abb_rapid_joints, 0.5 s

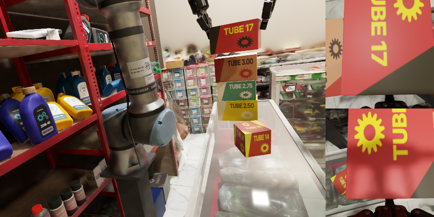R joints -37 -73 -95 -88 96 -23, 334 -116 438, 6 27 -96, 97 -22 0, 0. L joints -103 -84 -82 -104 74 89, 381 90 437, -6 -26 -96, -98 22 0, 0. Camera -561 1 405, 89 35 -28, 32 -94 -15
T_ROB_R: MoveAbsJ [-36.6,-72.8,-94.8,-88.1,96.3,-23.3], vmax, fine, tool0;
T_ROB_R: g_MoveTo 0.0;
T_ROB_L: MoveAbsJ [-103.1,-84.2,-82.2,-103.6,74.5,89.2], vmax, fine, tool0;
T_ROB_L: g_MoveTo 0.0;

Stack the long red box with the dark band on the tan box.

T_ROB_R: MoveAbsJ [-51.6,-91.8,-77.8,-89.3,101.1,-44.0], vmax, fine, tool0;
T_ROB_L: MoveAbsJ [-99.8,-98.8,-67.5,-103.0,73.8,86.8], vmax, fine, tool0;
T_ROB_L: g_MoveTo 0.3;
